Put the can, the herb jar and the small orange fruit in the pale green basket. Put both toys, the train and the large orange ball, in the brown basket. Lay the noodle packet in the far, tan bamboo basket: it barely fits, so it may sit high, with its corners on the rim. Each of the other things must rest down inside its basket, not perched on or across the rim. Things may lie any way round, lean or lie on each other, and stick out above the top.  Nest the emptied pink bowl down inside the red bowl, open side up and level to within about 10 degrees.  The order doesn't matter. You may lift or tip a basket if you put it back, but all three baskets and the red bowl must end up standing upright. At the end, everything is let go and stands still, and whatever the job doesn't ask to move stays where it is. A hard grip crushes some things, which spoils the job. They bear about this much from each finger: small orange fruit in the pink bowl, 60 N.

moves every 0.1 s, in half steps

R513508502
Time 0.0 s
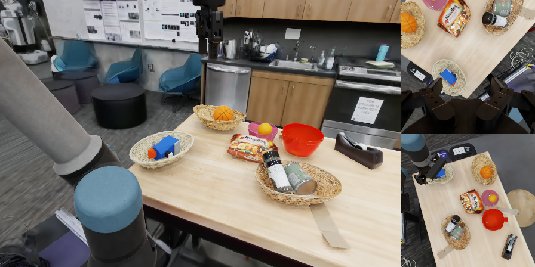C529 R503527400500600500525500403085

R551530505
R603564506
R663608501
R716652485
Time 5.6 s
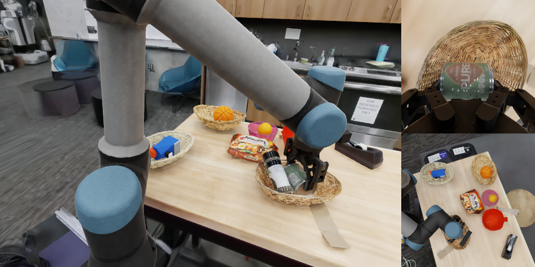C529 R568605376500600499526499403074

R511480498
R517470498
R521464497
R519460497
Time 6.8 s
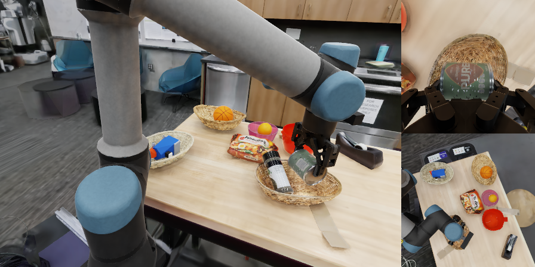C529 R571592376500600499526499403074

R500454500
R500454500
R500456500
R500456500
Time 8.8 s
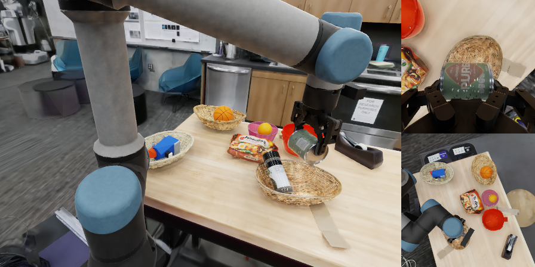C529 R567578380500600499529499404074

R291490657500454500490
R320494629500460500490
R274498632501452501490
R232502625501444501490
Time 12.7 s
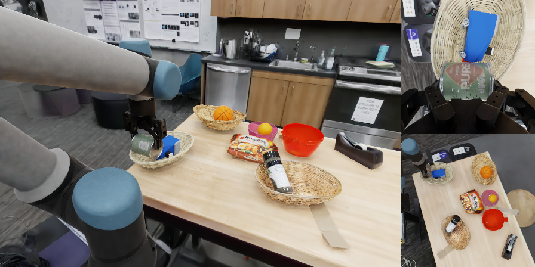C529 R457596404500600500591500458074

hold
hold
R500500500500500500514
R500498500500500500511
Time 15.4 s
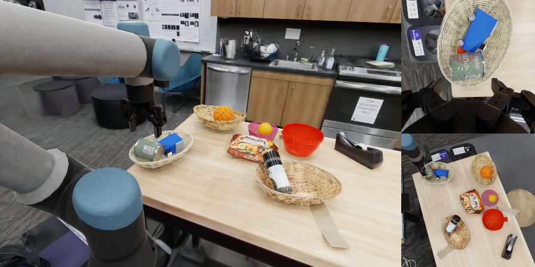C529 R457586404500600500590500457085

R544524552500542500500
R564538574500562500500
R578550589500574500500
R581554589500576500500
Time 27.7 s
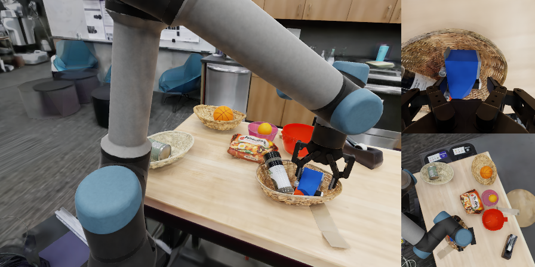C529 R576601369490598485586500449070

R500474500
R500466500
R500464500
R499462499
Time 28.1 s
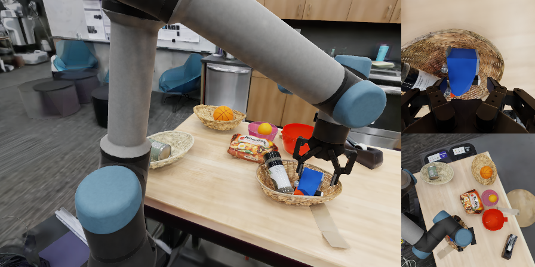C529 R576598369491598485586500449070

R499462499
R497462500
R500470500
R500480500
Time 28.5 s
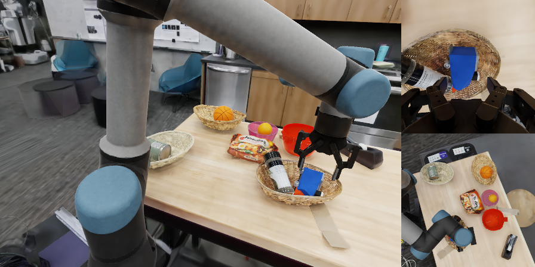C529 R576594369491598485586500449070

R500488500
R500494500
hold
hold
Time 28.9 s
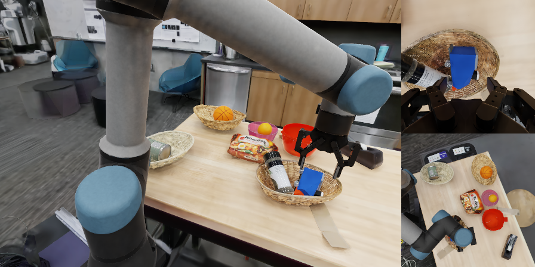C529 R576592370491598485586500449070

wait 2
R497500500
R492500500506494500500
R482500501511484503500
R472500501518474505500
R460500501525464507500
R452500503532454506500
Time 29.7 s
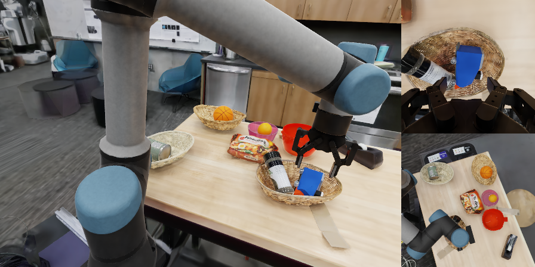C529 R573592370490599491590505457070

R445500504537446505500
R440500508540440502500
R437498511543438499500
R440496514544436495500
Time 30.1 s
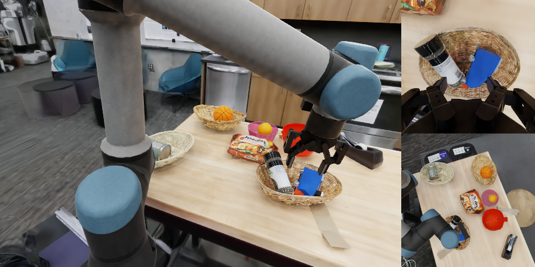C529 R566591371490599505598511481070

R441496516543436491500
R445494517543438488500
R451494517539444486500
R457496515535450485500
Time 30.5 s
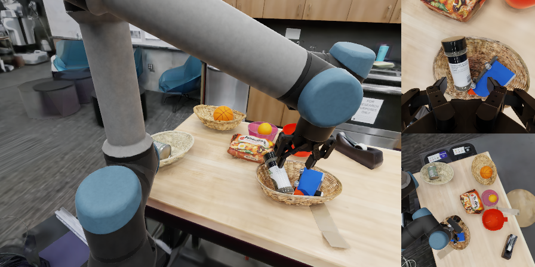C529 R560590373491598520599508509070

R464496514528460486500
R474500510520470490500
R481500506513482494500
R490502504507490496500
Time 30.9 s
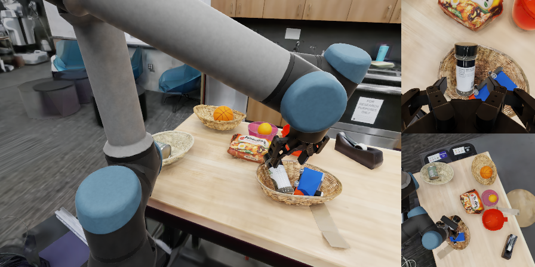C529 R557589374492596528597501523070

R493504501504496499500
R494504500
R497506500
R497504500
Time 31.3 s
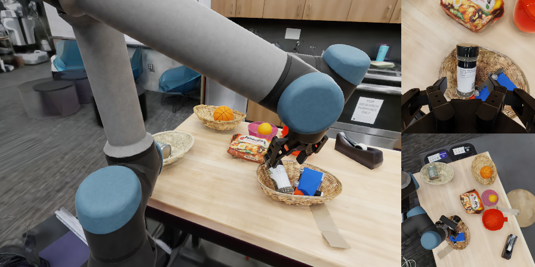C529 R556589375493595529597500524070

R499504499
hold
hold
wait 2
R500528506497500500500
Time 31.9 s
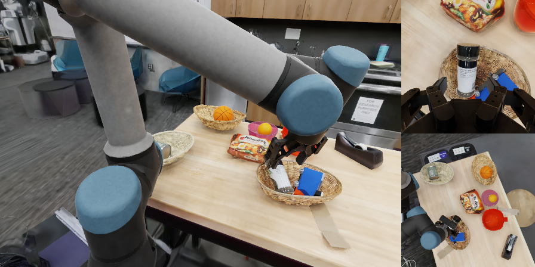C529 R556590374493595529597500524070

R496580517496504498500
R492604524493506498500
R492592521496506498500
R492566515
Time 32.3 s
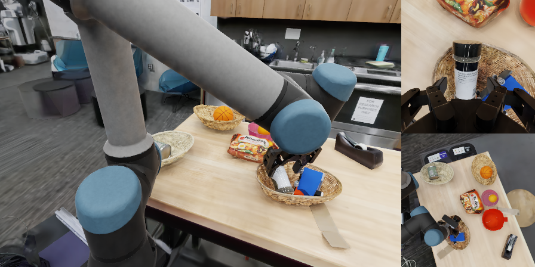C529 R555599376494596527597500522070

R495538510
R497520506
R498512504
R497506503
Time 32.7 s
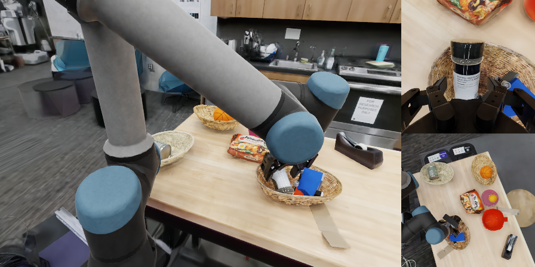C529 R555603377494596527598500521070

hold
hold
hold
hold
hold
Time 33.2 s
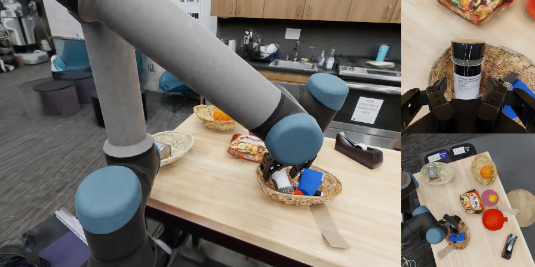C529 R555603377494596527598500521070

hold
R503496500
R503496500
R504496499
R504496499499500499460
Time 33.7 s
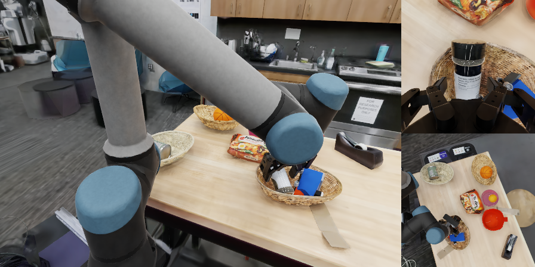C529 R555603377494596527598500522070

R503496500499500499460
R501498499500500500460
hold
R500500500500500500460
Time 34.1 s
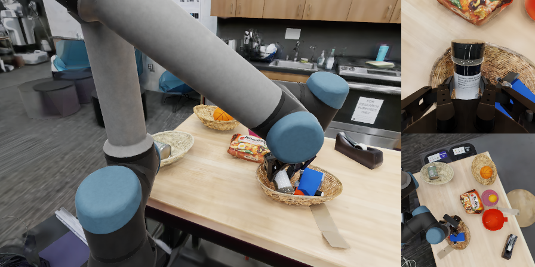C529 R555603377494596527598500522045

R500500500500500500460
R494490503500500500460
R488480505500500500460
R483472505
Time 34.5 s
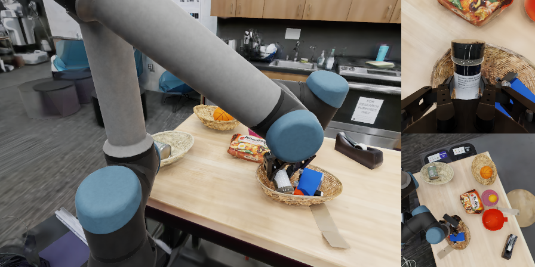C529 R554602377494596527598500522045

R480466508
R481462506
R488460505
R493458504
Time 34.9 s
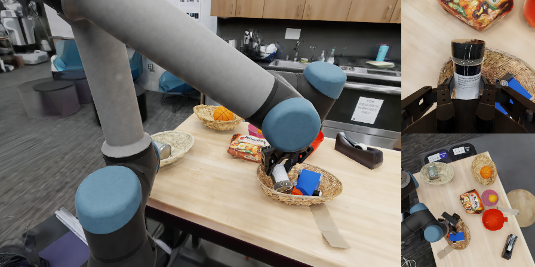C529 R552597378494596527598500522045

R497458503
R497458503
R499458501
R499458501
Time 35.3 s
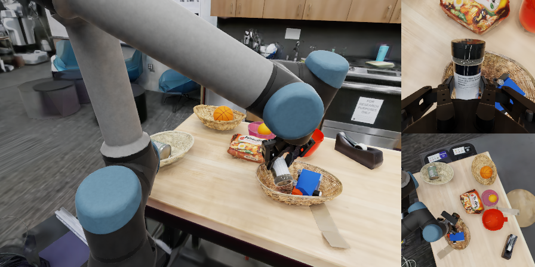C529 R552592378494596527598500522045

R499458501
R499468501
R499478501
R499488501
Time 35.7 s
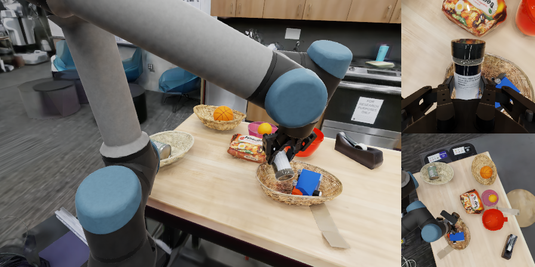C529 R552588378494596527598500522045

R499494501
hold
hold
hold
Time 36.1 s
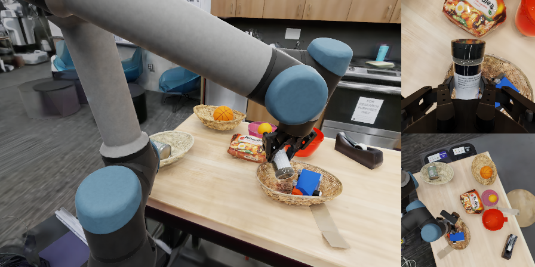C529 R552587378494596527598500522045

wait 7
R497504503
R490504512497502506490
R478506526494502511490
R461508541489506518490
R446508557483508523490
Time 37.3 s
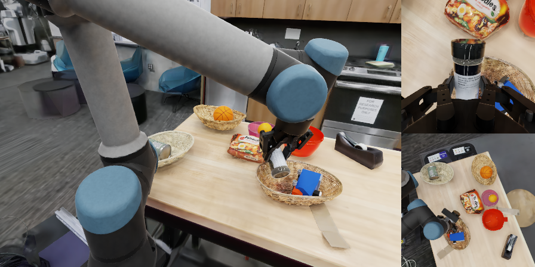C529 R549588381491596525598504520045

R429506570476510527490
R414506581470512530490
R398504587463512531490
R384502592456514529490
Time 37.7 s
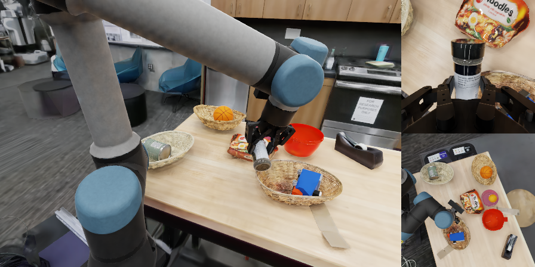C529 R539589390480597515597518515045

R372500592449514527490
R361496588442514523490
R353492582437512517490
R349488575433512510490
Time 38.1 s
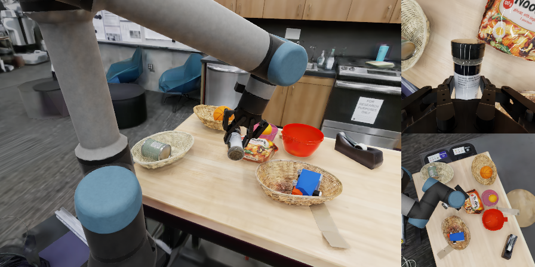C529 R523589401470595494595531503045

R347484566432510502490
R349480557430508494490
R355476548433506485490
R361474540434502478490
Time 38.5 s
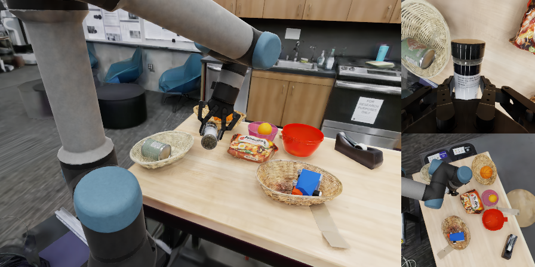C529 R504588409469590468595529491045

R370472532440500473490
R380472525445498469490
R393472519452496468490
R407472517459496467490
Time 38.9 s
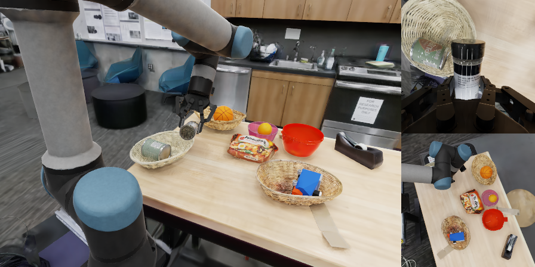C529 R489585412479583447598515486045

R423474513467494470490
R439478510474496475490
R457484506483496481490
R474490504489498488490
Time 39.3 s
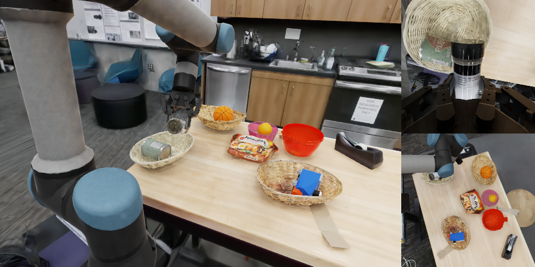C529 R481582413489577438599503486045

R486494502493498493490
R494496503
R497496503
R500496503
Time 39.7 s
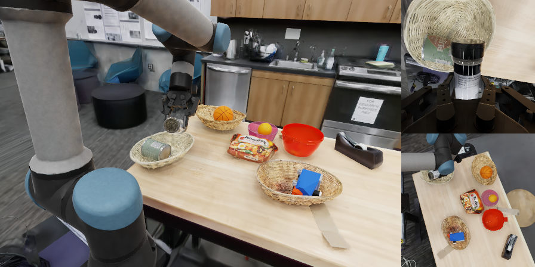C529 R480582413491576436599500487045

hold
hold
hold
hold
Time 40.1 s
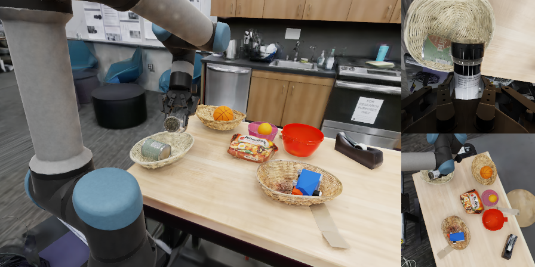C529 R480581414492576436599500487045

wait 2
R500530503500506500490
R500580508500514500490
R498606510500520500490
R498594507500518500490
R497568503500514500490
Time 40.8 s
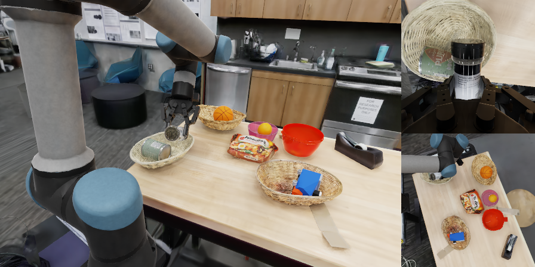C529 R480591415488576437598500481045

R497540500500508500490
R497522497
R497512497
R497506497
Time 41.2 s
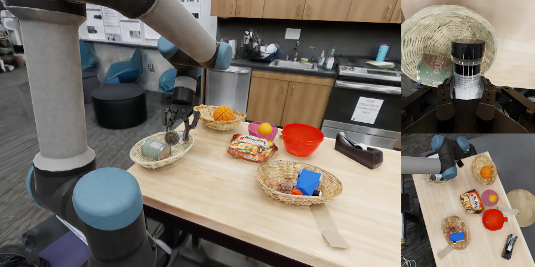C529 R480594415487577437598500479045

R497504497
hold
hold
hold
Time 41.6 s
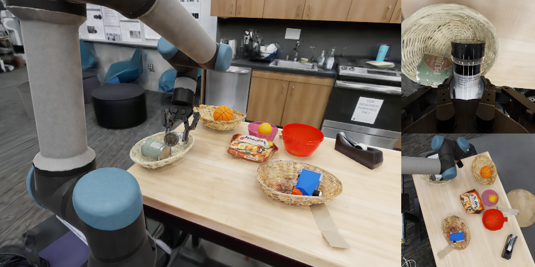C529 R479595415486576437598500478045

hold
hold
R501498501500500500515
R501498501500500500515
R501498501500500500515
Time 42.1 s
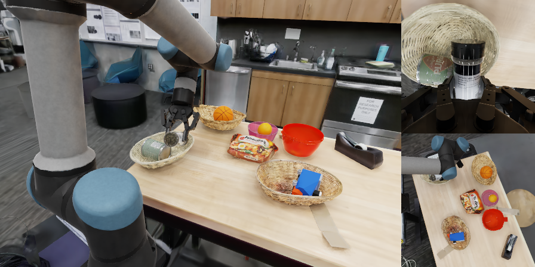C529 R479595415486576437598500478045

R501498501500500500515
R501486501500500500512
R501476501
R501468501500500500525
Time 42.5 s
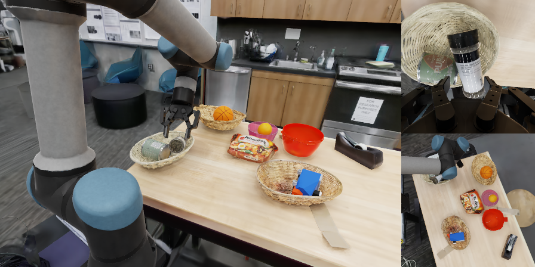C529 R479594415486576437598500478060

R501460501501500499525
R501456501501500499525
R501454501501500499524
R500464500501500499510
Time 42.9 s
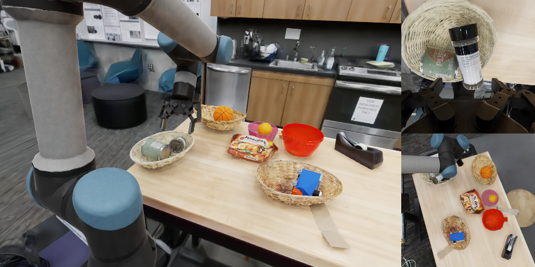C529 R479589415486576437598500478085

R500474500
R500482500
R500490500
R501492501
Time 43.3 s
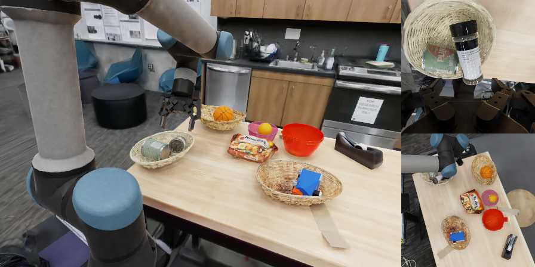C529 R479587415486576437598500478085

R501496501
hold
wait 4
R508504515504500502500
R531512558516502499500
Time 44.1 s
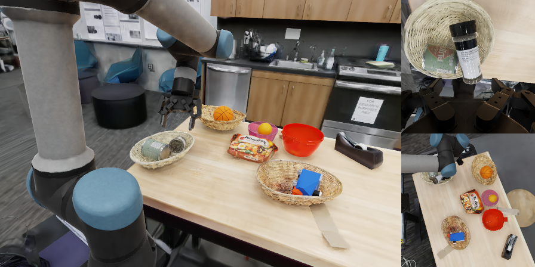C529 R480586416486577438598500478085

R567522618534504496500
R609532688551506491500
R651534746570506488500
R629528707557504489500
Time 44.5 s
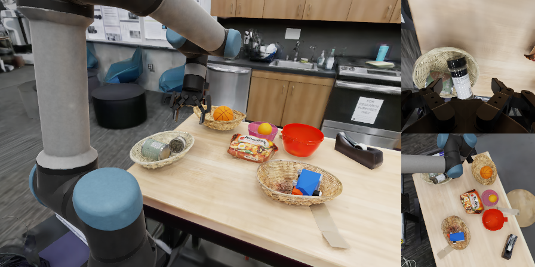C529 R491589435488588454597501476085

R652520729566504486500
R667512737569502483500
R636508688553500487500
R644500691554498486500
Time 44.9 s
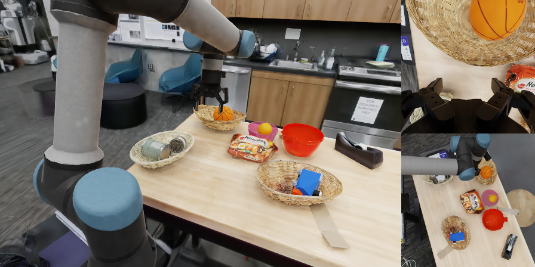C529 R509591461493598479597501475085

R633496671549498485500
R614496640543498488500
R582498599530498492500
R551500559519498494500
